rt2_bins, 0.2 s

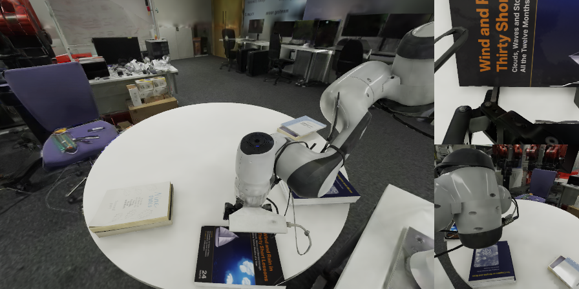R 410 212 5, 1 0 -100, 68 74 0, 87. Camera 228 464 562, 63 -50 -60, -64 -77 -3

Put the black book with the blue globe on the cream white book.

0 117 137 128 127 127 123 1
